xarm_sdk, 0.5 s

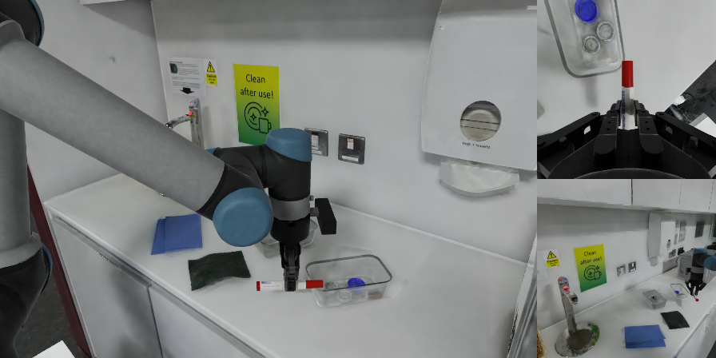R 482 -185 95, -1 0 -100, -72 -70 0, 17. Camera 45 -556 573, 66 63 -41, 68 -73 -3
arm.set_servo_cartesian([481.7, -184.6, 95.2, 179.9, 0.4, -45.7])
arm.set_gripper_position(169)

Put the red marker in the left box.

arm.set_servo_cartesian([492.7, -173.5, 116.1, 179.9, 0.3, -40.9])
arm.set_gripper_position(1)
